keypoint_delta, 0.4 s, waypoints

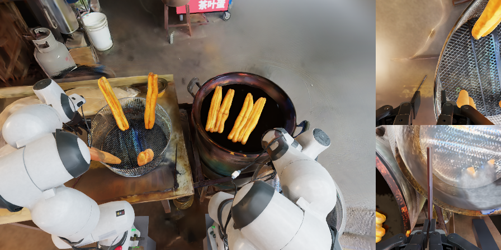R 412 983 397, -14 98 11, -6 10 -99, 6. L -504 963 556, 7 100 0, 99 -7 16, 35. Camera 1182, 1 85 53, 100 -2 0

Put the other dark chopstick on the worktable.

R441511594475496494495498509 L500500500495501500504500501
